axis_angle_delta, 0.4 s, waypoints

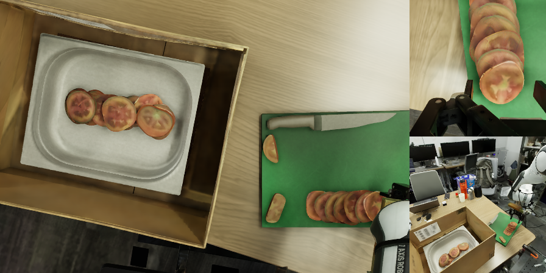R 420 -248 70, -4 29 -96, 100 4 -4, 70. Camera 670 83 1256, -13 4 -99, 15 -99 -6

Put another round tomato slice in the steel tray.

position: 0.3 -0.2 -1.7; rotation: 0.95 0.22 0.22 2.7; gripper: 7.1
